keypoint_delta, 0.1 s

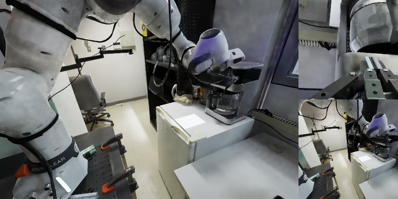R 419 235 633, 55 76 34, -53 0 85, 0. Camera 501, -3 42 91, 100 7 0

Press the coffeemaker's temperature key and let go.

R510501505503500496498500504
